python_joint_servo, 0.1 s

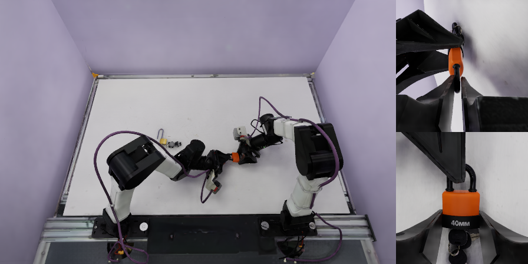R joints 7 107 58 -44 -54 -84, 271 -153 31, -14 79 -59, 99 7 -13, 46. L joints -50 115 43 44 33 97, 258 -101 45, 5 -92 -40, -18 38 -91, 7. Camera -156 7 953, 51 1 -86, 0 -100 -2
right.servo_j([0.124, 1.867, 1.005, -0.774, -0.941, -1.466])
right.gripper.move(0.046)
left.servo_j([-0.876, 2.013, 0.759, 0.769, 0.576, 1.687])
left.gripper.move(0.007)

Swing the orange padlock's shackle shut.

right.servo_j([0.116, 1.865, 1.000, -0.811, -1.082, -1.514])
right.gripper.move(0.001)
left.servo_j([-0.900, 1.993, 0.758, 0.781, 0.558, 1.691])
left.gripper.move(0.000)
